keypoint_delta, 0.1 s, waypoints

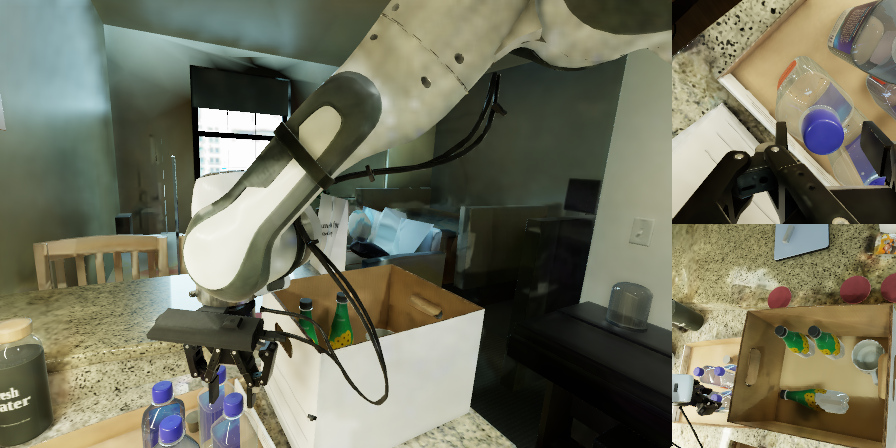R -146 368 444, 1 100 -1, -99 1 12, 57. Camera 549, 1 19 98, 100 -4 0

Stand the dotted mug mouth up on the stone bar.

R519438515488501487502499507
